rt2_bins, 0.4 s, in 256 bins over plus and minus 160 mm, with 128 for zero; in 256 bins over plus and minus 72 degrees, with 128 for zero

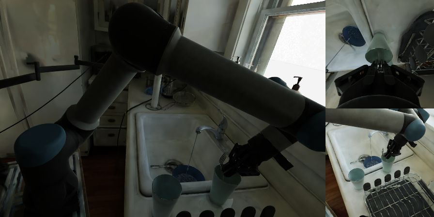R 511 -258 149, -49 28 -82, -52 -86 1, 13. Camera 82 -461 525, 50 76 -42, 86 -49 14

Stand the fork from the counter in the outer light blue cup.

0 129 128 114 128 128 128 255
